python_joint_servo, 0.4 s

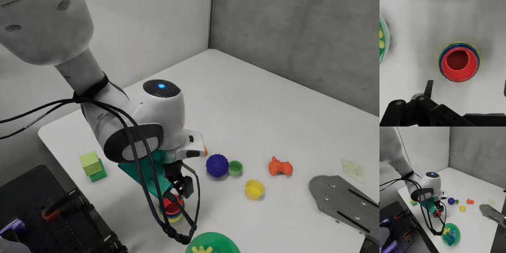R joints -17 14 1 -151 -3 165 -16, 406 -110 149, -1 0 -100, -7 100 0, 88. Camera 182 -392 731, 53 50 -69, 69 -72 1
arm.servo_j([-0.297, 0.253, 0.025, -2.634, -0.049, 2.875, -0.282])
arm.gripper.move(0.088)

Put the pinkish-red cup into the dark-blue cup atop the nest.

finish()
